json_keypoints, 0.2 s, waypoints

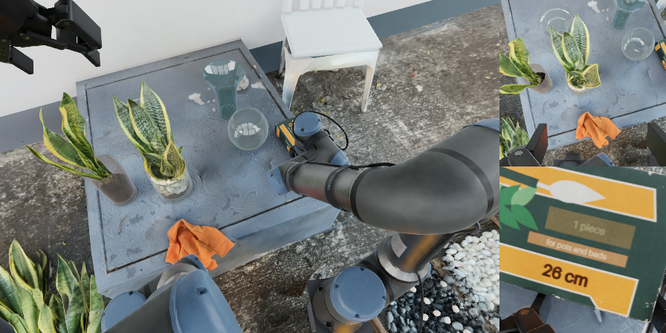R 457 -267 339, 9 -14 -98, -83 -55 0, 81. L 265 207 1004, 44 0 -90, 2 -100 2, 87. Camera -104 -25 1251, 55 -3 -83, -10 -99 -3
{"right": {"points": [446.0, -250.1, 457.5, 499.6, -239.4, 339.2, 415.0, -295.5, 339.3]}, "left": {"points": [212.2, 207.8, 1111.8, 265.7, 153.8, 1004.7, 263.3, 260.6, 1002.9]}}

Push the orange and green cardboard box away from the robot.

{"right": {"points": [457.5, -250.3, 457.7, 511.2, -239.6, 339.4, 426.4, -295.6, 339.5]}, "left": {"points": [212.2, 207.8, 1111.8, 265.7, 153.4, 1004.7, 263.3, 261.0, 1002.9]}}
